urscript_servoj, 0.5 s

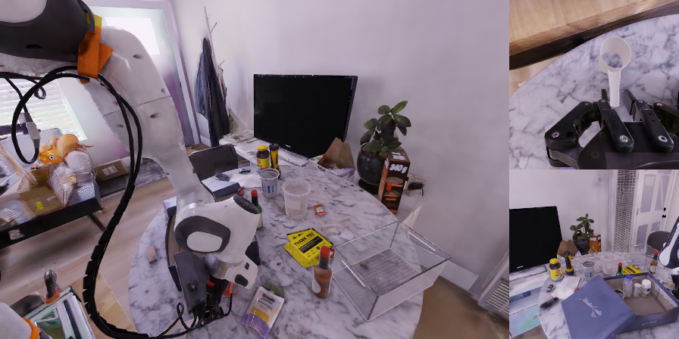R joints 11 28 -22 -147 25 142 -15, 265 -73 31, -47 18 -87, 35 93 0, 30. Camera 171 -397 617, 65 58 -48, 63 -77 -8
servoj([0.1878, 0.4914, -0.3858, -2.5646, 0.4325, 2.4704, -0.2651])
rq_move(168)

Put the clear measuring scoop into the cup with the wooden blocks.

servoj([0.1978, 0.4871, -0.3930, -2.5632, 0.4163, 2.4601, -0.2519])
rq_move(255)
